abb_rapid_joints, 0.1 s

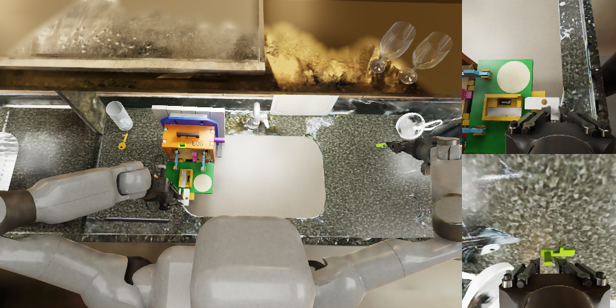R joints 54 21 -135 53 -85 17 36, 531 -670 26, 49 9 -87, -17 99 0, 26. L joints -92 -44 140 -136 -66 19 27, 253 151 135, -1 -37 -93, -100 3 0, 14. Camera 50 -5 1217, 33 -1 -94, 1 -100 1
T_ROB_R: MoveAbsJ [53.9,20.6,-135.1,52.9,-84.6,16.8,35.7], vmax, fine, tool0;
T_ROB_R: g_MoveTo 25.9;
T_ROB_L: MoveAbsJ [-92.5,-43.6,140.3,-136.3,-65.9,19.0,26.9], vmax, fine, tool0;
T_ROB_L: g_MoveTo 13.8;

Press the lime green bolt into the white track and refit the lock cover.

T_ROB_R: MoveAbsJ [53.5,20.8,-135.0,52.5,-84.3,16.8,36.1], vmax, fine, tool0;
T_ROB_R: g_MoveTo 0.0;
T_ROB_L: g_MoveTo 0.1;
